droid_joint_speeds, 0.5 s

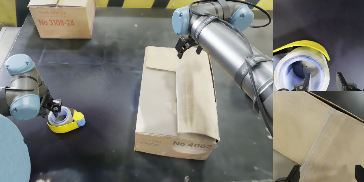R joints -74 -112 -78 -79 96 -6, 654 -247 226, 1 10 -99, 38 -92 -9, 87. L joints -74 -97 -125 -47 89 194, 467 327 61, 0 0 -100, -4 100 0, 44. Camera 3 0 855, 59 -4 -80, -2 -100 3

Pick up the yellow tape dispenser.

[0.00, 0.00, 0.00, 0.00, 0.00, 0.00, 0.00, 0.00, -0.05, -0.03, 0.07, 0.00, 0.00, 0.49]
